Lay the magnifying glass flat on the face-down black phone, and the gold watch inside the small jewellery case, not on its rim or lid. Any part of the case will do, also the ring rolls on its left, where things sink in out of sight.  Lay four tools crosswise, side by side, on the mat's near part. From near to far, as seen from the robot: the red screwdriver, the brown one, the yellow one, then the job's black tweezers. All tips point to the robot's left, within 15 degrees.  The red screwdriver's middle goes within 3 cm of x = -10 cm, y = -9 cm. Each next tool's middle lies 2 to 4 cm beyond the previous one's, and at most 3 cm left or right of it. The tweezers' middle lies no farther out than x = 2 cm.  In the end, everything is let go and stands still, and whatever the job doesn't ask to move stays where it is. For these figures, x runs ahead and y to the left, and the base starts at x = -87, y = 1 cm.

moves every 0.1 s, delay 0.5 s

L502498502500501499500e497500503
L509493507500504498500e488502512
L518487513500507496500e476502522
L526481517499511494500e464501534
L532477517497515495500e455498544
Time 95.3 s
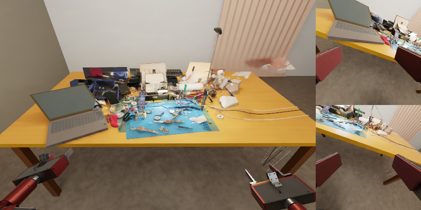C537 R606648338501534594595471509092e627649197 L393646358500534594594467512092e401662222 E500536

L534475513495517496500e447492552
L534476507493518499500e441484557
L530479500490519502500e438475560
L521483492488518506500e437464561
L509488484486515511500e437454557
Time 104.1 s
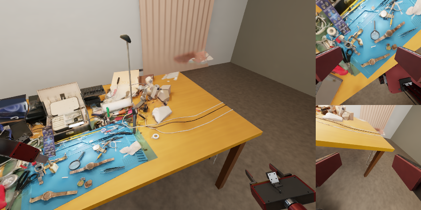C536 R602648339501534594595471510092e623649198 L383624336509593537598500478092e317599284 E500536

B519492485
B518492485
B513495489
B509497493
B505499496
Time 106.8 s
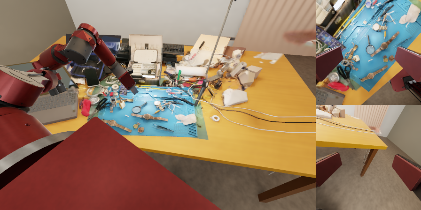C548 R645641254557534575582471451092e578642128 L468618383527593524559503419092e384592380 E537549

L503508503501514506500e506501502
L503508503501515506500e506501502
L503508503501517506500e506501502
L503509503500517506500e506502502
L503509503500518506500e506502502
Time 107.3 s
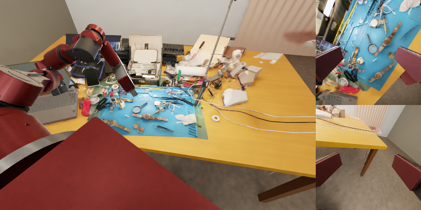C548 R645641254557534575582471451092e578642128 L469622385524595520540509409092e386593381 E537549

L503509503500519506500e506502502
L503510503500519506500e507501502
L503510503500520505500e507501502
L503510503500521505500e507502502
L503510502499521506500e509501502
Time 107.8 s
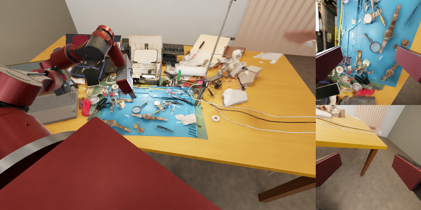C548 R645641254557534575582471451092e578642128 L471626387519597515508514401092e390593382 E537549

L503510502499521506500e509500503
L503510503499522505500e508501502
L503510502498522505500e508501502
L503510502498522505500e509500502
L503510502498523504500e508501502
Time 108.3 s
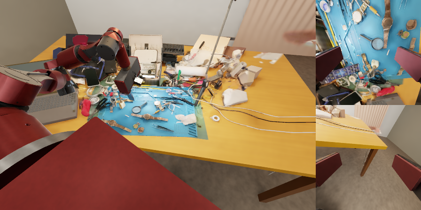C548 R645641254557534575582471451092e578642128 L472632388513599509468513406092e393594382 E537549

L503510502497523504500e508501502
L503509501497522504500e509500502
L502509501497522503500e508500502
L502509501497523503500e508500502
L502509501497522503500e509500502
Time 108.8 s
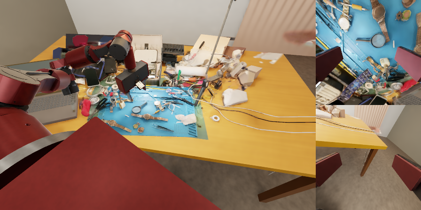C548 R645641254557534575582471451092e578642128 L474638390506600502430506428092e398595384 E537549

L503508501496521502500e509500502
L502508501496521502500e508500502
L502508501496521502500e508500502
L502507501496520501500e508499502
L501507501496519501500e507499501
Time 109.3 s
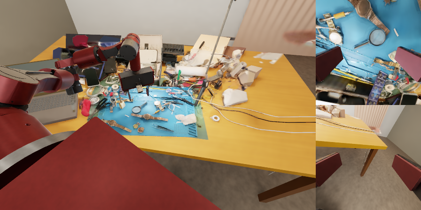C548 R645641254557534575582471451092e578642128 L475643391499600496406498465092e403595385 E537549

L501507500495519501500e508499501
L502506500495518501500e509499501
L502505501496517501500e508499501
L501505500496516500500e507499501
L501505500496515500500e506499501
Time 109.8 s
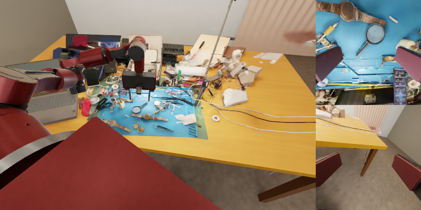C548 R645641254557534575582471451092e578642128 L476647391493599490400494506092e407595386 E537549

L501505500496515500500e507499501
L501504500496513500500e506499501
L501503501497512500500e506499501
L501503500497511500500e505499501
L500503500497509500500e504499501
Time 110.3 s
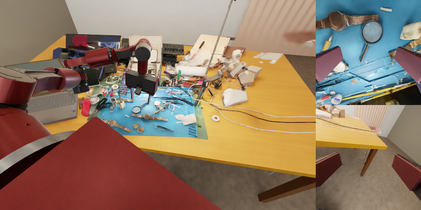C549 R645641254557534575582471451092e578642128 L476651391488598485408495539092e411595386 E537549

L500502500498508500500e503499501
L500501500498507500500e503499501
L500501500498505500500e503499500
L500501500499504500500e502500500
Le501500500
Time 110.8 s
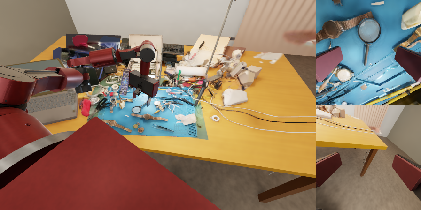C549 R645641254557534575582471451092e578642128 L477653392485597482420498560092e414594387 E537549

Le501499500
hold
hold
hold
hold
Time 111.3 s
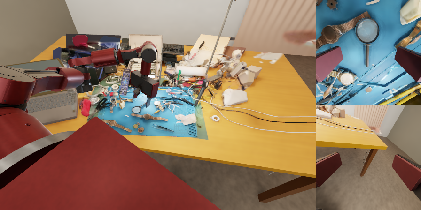C549 R645641254557534575582471451092e578642128 L477654392483597481426501567092e415594387 E537549

L501501500500500500460
L501503500500500500460
L500503500500500500469
L500503500500501500481
L501503500500501500494e503508497
L501503500e503509496
L501504500
L500504500
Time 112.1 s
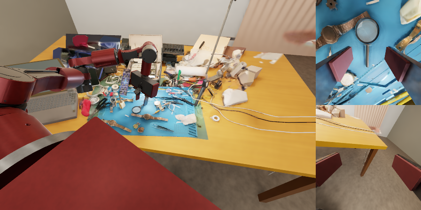C549 R645641254557534575582471451092e578642128 L477654392483597481426500568049e415594387 E537549

L500503500
L500503500
L501503500
L501503499
L501504499
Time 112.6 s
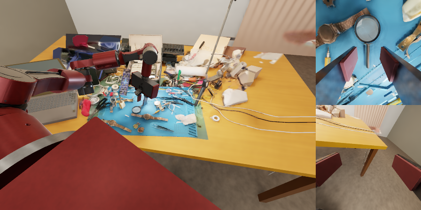C549 R645641254557534575582471451092e578642128 L477656392482597481427500569039e416597386 E537549

L500504500
L500503500
L501503500
L501504500
L500504500500501500500
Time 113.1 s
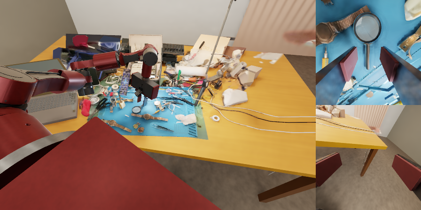C549 R645641254557534575582471451092e578642128 L477657392482597481427500568038e416597385 E537549

L500502500
L500502500e502506497
L500502500e502506497
L500502499
L500502500
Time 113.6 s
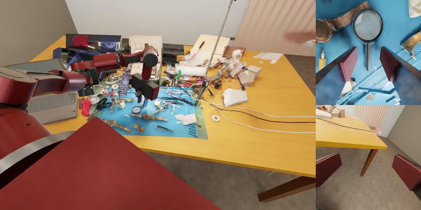C549 R645641254557534575582471451092e578642128 L477659392483597481427500569038e416598385 E537549

hold
L501502500
L500502500
L500502499
hold
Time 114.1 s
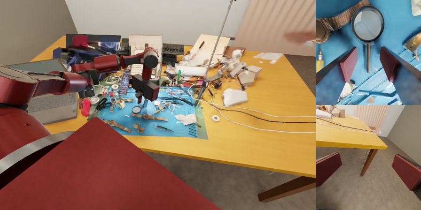C549 R645641254557534575582471451092e578642128 L478660391482597481428500569038e416600384 E537549

L500501500
L500502501
L500502500
L500501500
L500502500
L500502500
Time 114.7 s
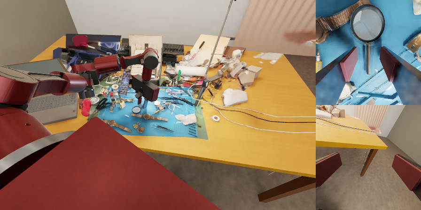C549 R645641254557534575582471451092e578642128 L477661391482597481428500569038e416600384 E537549

L500502500
hold
L501501500
L501502500
L500500500
L500500500
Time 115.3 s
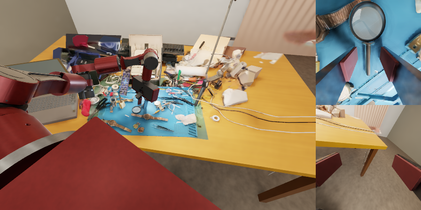C549 R645641254557534575582471451092e578642128 L477662391482597481428500569038e416601384 E537549

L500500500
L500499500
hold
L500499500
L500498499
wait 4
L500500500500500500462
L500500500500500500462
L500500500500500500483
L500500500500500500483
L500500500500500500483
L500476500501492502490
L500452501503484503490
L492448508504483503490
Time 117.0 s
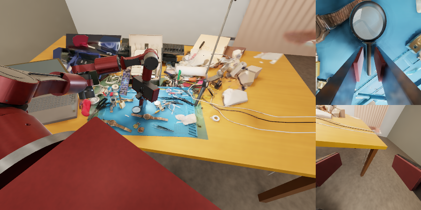C549 R645641254557534575582471451092e578642128 L478662391482597481428500569018e416600384 E537549

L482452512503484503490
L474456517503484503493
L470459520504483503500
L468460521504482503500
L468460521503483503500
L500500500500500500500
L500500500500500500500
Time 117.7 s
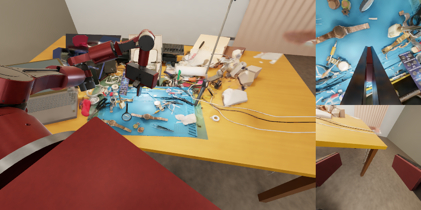C549 R645641254557534575582471451092e578642128 L473640394482596480412493546000e415591388 E537549

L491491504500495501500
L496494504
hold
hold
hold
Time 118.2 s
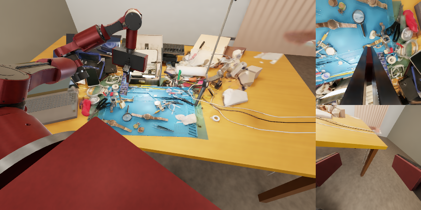C549 R645641253557534575582471451092e578642127 L462626401482597481404488527000e407582390 E537549

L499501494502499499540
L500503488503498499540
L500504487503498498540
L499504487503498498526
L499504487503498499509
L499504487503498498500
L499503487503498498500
